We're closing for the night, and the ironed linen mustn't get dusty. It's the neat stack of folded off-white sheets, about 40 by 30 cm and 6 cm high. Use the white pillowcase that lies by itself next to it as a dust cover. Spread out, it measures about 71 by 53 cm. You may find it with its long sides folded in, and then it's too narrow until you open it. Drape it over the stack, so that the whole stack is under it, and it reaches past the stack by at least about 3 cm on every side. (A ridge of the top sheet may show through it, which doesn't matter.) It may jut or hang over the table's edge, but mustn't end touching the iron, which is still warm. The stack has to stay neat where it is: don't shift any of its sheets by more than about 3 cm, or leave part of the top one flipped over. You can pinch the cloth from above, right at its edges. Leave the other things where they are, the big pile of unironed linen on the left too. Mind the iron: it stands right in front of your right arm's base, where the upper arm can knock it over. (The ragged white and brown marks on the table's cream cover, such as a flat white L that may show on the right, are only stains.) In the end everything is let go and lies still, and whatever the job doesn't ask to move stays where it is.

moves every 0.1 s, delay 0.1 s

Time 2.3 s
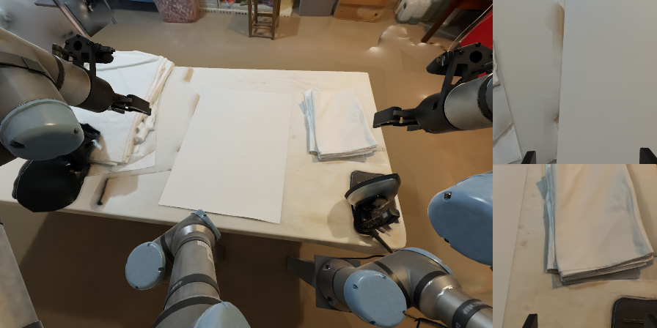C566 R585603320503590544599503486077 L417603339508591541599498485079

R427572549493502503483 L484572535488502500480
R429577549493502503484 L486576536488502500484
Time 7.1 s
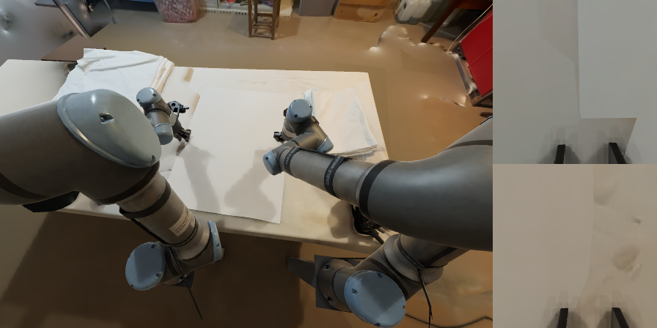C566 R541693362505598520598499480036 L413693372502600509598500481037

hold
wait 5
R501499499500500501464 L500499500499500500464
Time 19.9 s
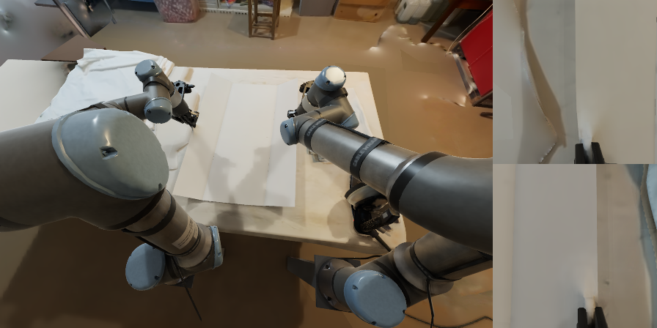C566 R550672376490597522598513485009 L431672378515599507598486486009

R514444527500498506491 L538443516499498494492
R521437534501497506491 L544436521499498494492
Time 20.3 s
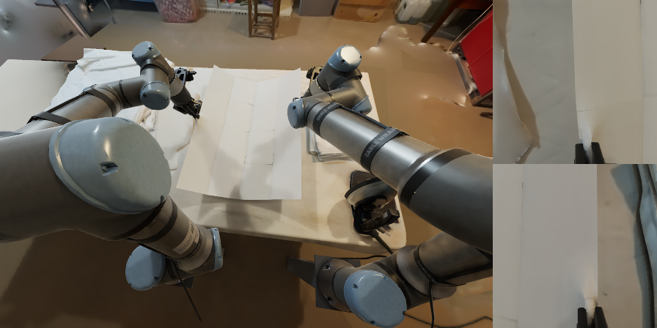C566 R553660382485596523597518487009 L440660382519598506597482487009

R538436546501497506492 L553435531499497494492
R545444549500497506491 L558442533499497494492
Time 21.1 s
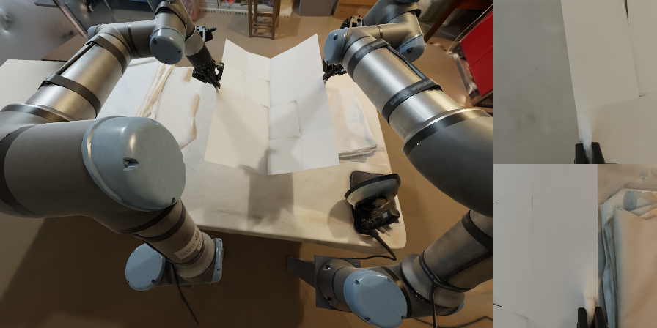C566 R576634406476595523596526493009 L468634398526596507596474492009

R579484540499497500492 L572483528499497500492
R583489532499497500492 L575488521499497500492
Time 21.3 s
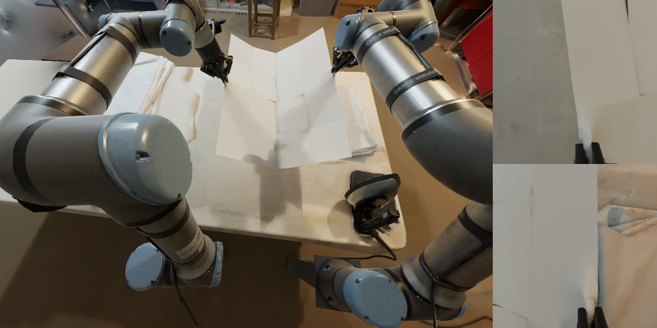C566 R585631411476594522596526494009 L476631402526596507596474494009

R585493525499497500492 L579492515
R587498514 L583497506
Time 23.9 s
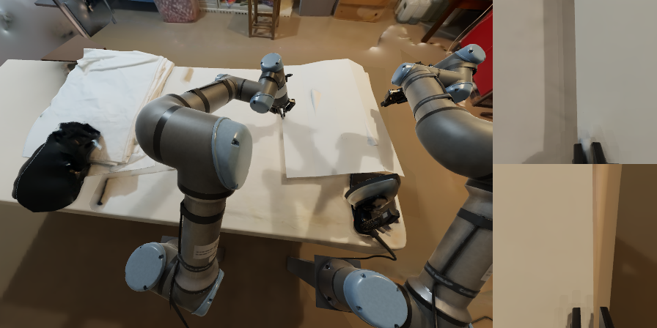C566 R664684410475595521597526497023 L539683398526596509596474497020

R500504499 L499504499
R500503499 L499503499
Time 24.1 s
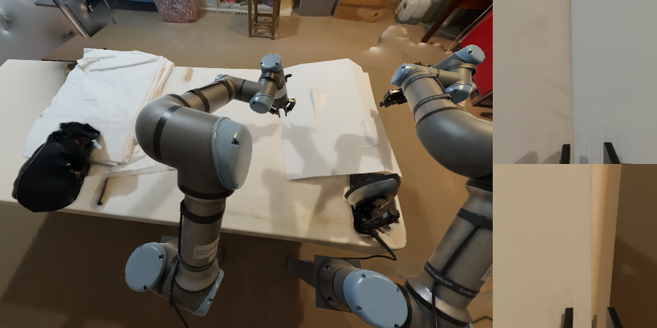C566 R664684410475595521597526497029 L538684398527596508596474498029

L499503499
L499502499
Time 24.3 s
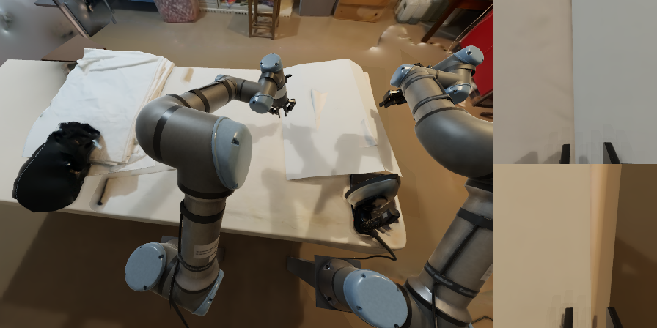C566 R664685410475595521597526497029 L538684398527596508596473498029

L500502499
hold
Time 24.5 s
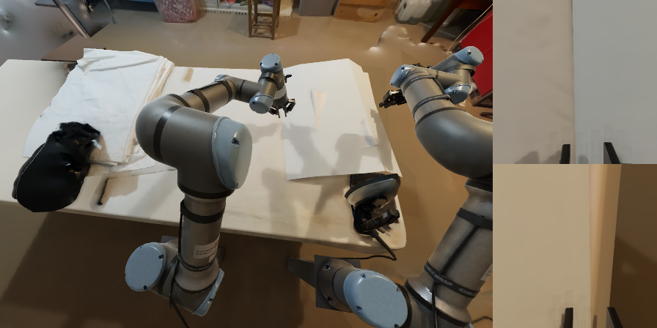C566 R664685410475595521597526497029 L538684398527596508596474498029

R503494501500500500507 L497497499500500501507
R505490501500500500507 L495491500500500501507
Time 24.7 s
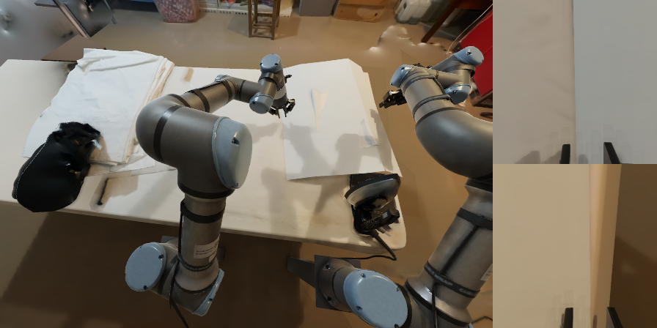C566 R664685410475595521597526497029 L538684398526596508596474498029

R509478500500500500521 L491480499500500502521
R512469499500500499521 L487468499500500502521
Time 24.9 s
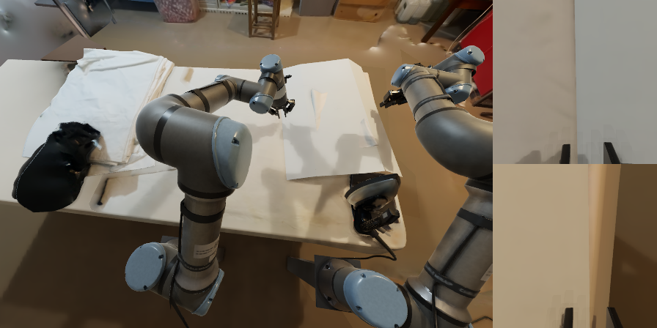C566 R665684410475595521597526497032 L538685397526596507597474498031

R513454492500500498534 L487451493501500503536
R512441487500500497532 L488439489501500503532
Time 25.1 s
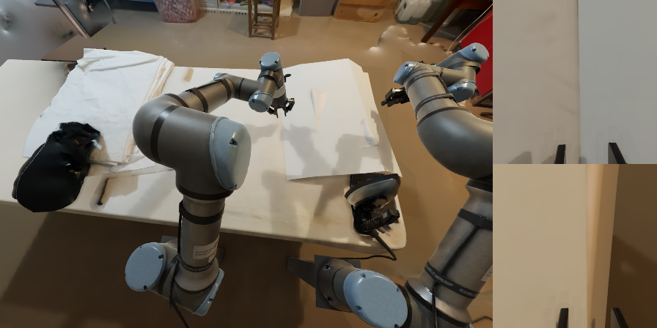C566 R666682409475595521597526497042 L536682397525597507597475498039

R510436481501500495540 L490435483501500504540
R508436478501500495538 L493436479501500504538
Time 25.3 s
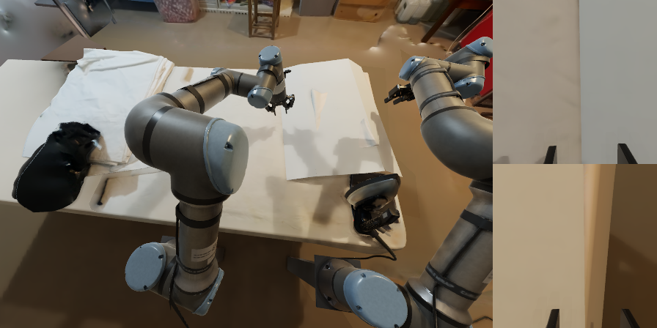C566 R667676408476595520597525497057 L535675396524597507597476498054

R505447479501500495525 L496447480501500504531
R503459481500500496520 L497457482501500503520
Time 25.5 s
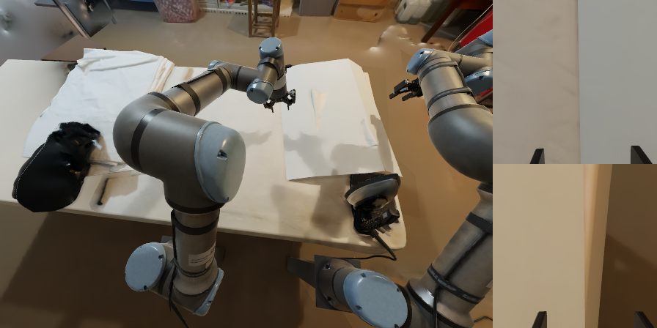C566 R668668406478595521597523497075 L534668393522597507598478498072

R502472486500500497507 L498470488501500502514
R501482491 L499480492
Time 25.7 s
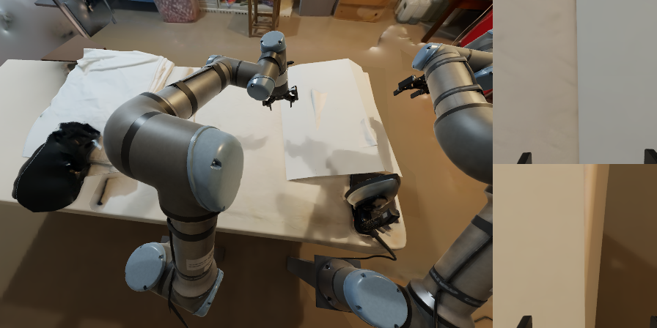C566 R669663403480596521598521497088 L533663391521598507598480498087

R501489495 L500487496
R500493497 L500492498
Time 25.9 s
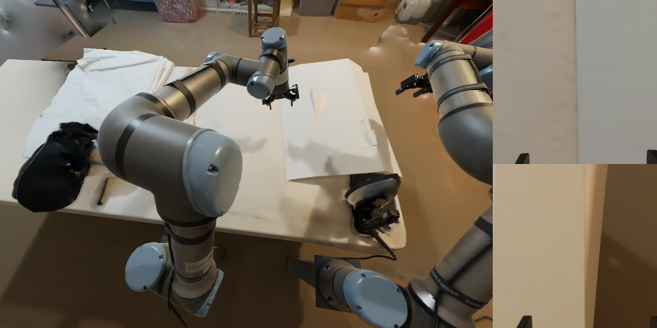C566 R669661402481596521598520497088 L533661390520598507598480498088

R500495499 L500495499
R500496499 L500496500
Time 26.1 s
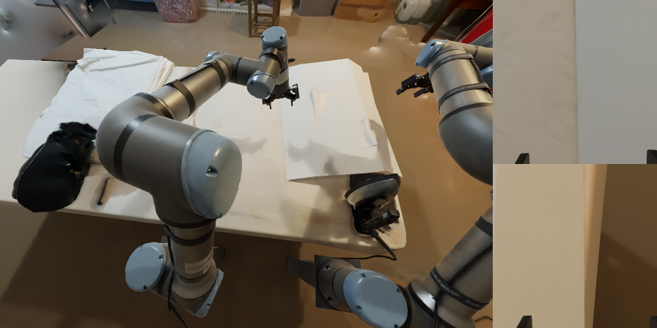C566 R669661402481596521598520497088 L533660389520598507598480498088

R500497500 L501496500
L501497500
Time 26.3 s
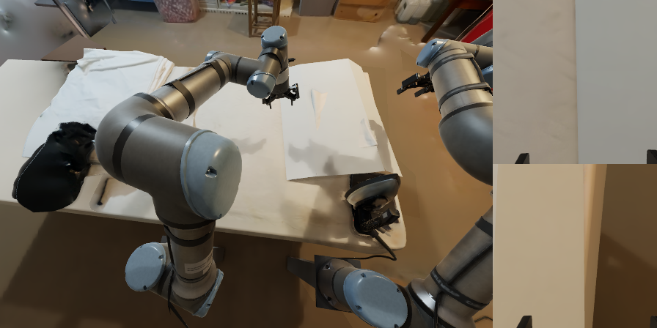C566 R669660401481596521598520497088 L533660389520598507598480498088

hold
hold
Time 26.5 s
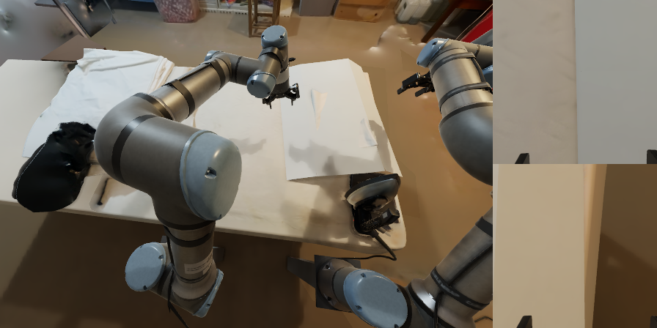C566 R669660401481596521598520497088 L533659389520598508598480498088

hold
hold
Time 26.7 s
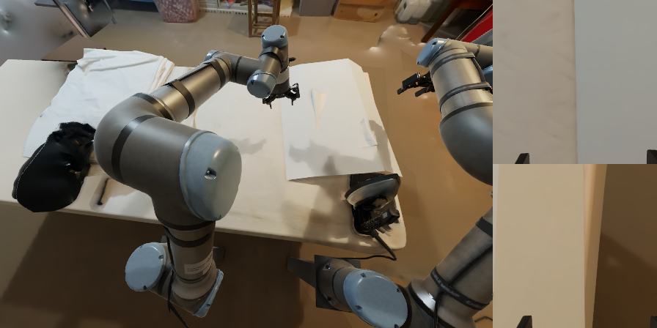C566 R669659401481596521598520497088 L533659389520598508598480498088

hold
hold
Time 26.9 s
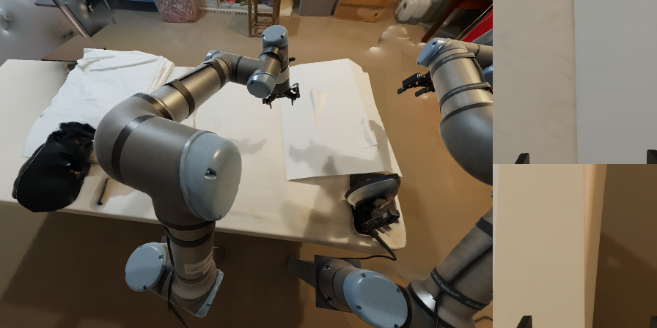C566 R669659401481596521598520497088 L533659389520598508598480498088

hold
hold
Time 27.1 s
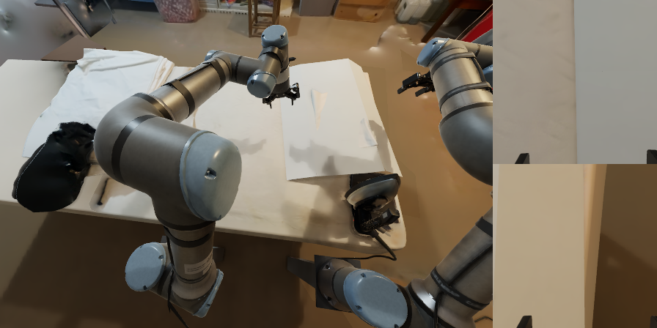C566 R669659402481596521598520497088 L533659389520598508598480498088

hold
hold
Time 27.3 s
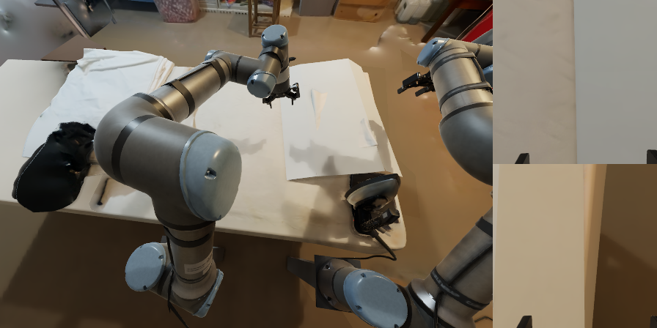C566 R669659402481596521598520497088 L533659389520598508598480498088

hold
hold
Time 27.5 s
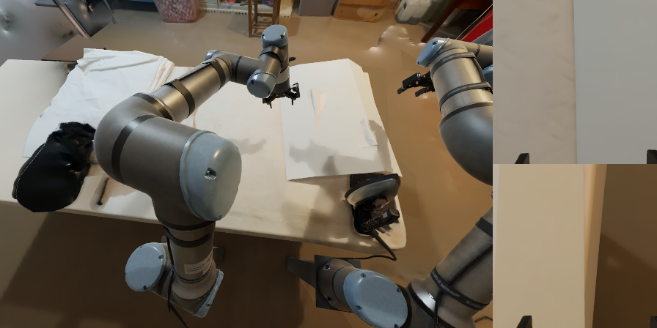C566 R669659402481596521598520497088 L533659389520598508598480498088

hold
hold
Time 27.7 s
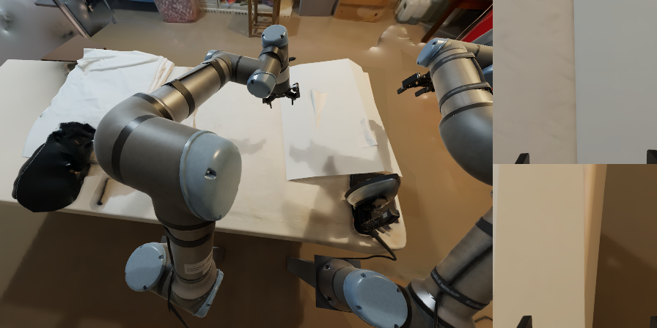C566 R669659402481596521598520497088 L533659389520598508598480498088

done
